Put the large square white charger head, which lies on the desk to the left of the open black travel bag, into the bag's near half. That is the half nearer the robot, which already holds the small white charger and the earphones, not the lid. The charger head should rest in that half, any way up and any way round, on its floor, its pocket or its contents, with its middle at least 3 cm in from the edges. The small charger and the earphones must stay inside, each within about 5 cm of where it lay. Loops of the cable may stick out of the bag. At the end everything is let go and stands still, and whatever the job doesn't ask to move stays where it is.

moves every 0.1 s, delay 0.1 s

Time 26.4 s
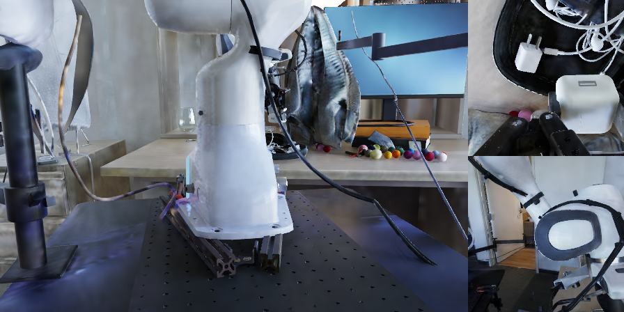C511 R536536575525595519433503574046e501408469

R512514519504499500490
R511514518504499500490
R510514517503499500490
R509513517503499499490
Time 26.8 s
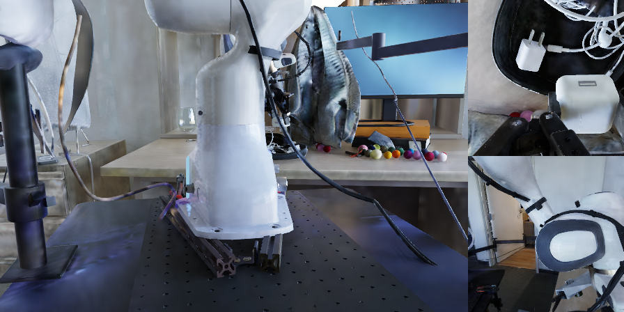C511 R538539576525595520433502574046e502410471

R508513517503499500490
R508512517503499500490
R508512517503499500490
R507509517503499500490
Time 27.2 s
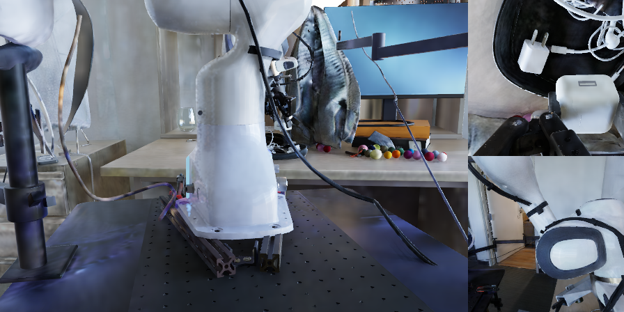C511 R540541577526595519433503574046e503412473

R505507516503499500490
R503506516503499500490
R502505516504499500490
R502504516504499500490
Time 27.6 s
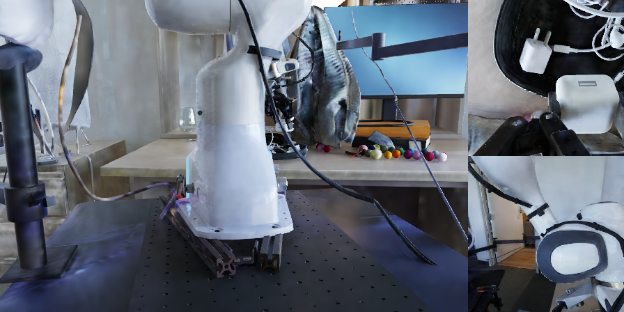C511 R541542577526595519433503575046e503412473

R502504515503499500490
R502505512
R502504509
R501502506
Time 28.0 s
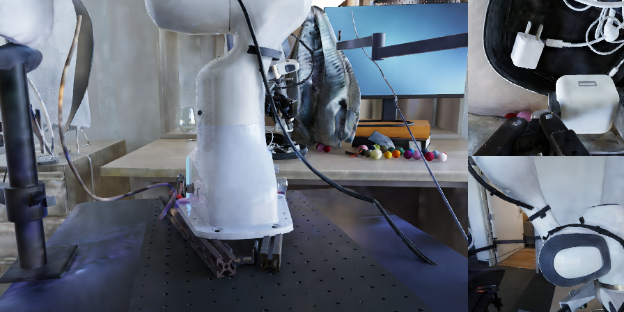C511 R541543580526594522433501574046e503414475

R500500502
R500499500
R499498499
R499498498
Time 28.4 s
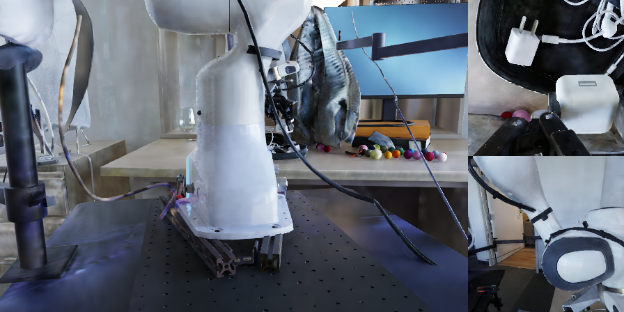C511 R542544581526594522433501574046e504415476

R499499498
R500499498
R500499498
R500499498
R500499498
R500499498
R500499498
R500499498
R500499498
R500499498
R499499498
R499499498
R501503500
R504508503500498500490
R505514505
R507520507500497500490
R506526508
R504529510
